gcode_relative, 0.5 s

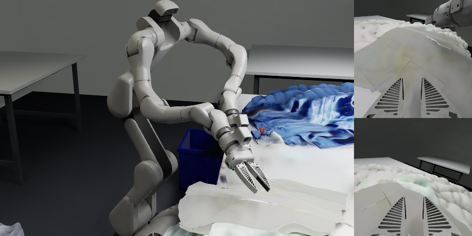R 755 -564 202, 77 -52 -37, -50 -85 16, 44. L 597 -298 120, 56 -60 -58, -67 -74 12, 45. Base. Camera 1154 -1718 878, -50 80 -34, 85 53 0

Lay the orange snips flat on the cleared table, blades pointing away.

T1 G91 G1 X0.0 Y0.0 Z0.0 A0.0 B0.0 C0.0 S46.6
T2 G91 G1 X1.9 Y182.3 Z-34.9 A22.3 B0.9 C-20.2 S46.5
